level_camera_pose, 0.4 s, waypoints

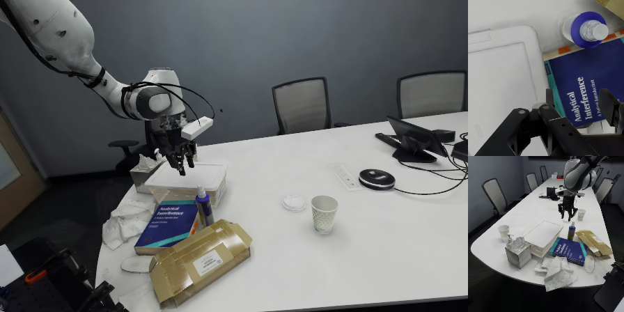R -216 402 710, 3 100 0, -41 1 -91, 52. Camera 628, -5 46 89, 99 11 0
R446600428503600500459501409052

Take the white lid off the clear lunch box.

R447608437500600500476500403053
